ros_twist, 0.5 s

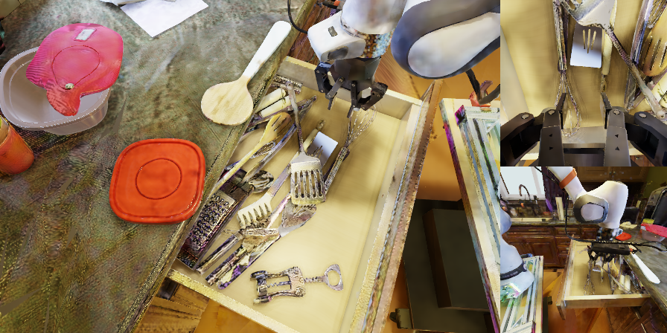R 426 -137 -33, -5 4 -100, 88 -48 -6, 40. Camera 593 288 514, 3 -45 -89, -100 -7 0

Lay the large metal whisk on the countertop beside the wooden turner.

twist: {linear: {x: -0.053, y: 0.010, z: -0.045}, angular: {x: -0.02, y: -0.02, z: -0.01}}
gripper: {position: 0.040}
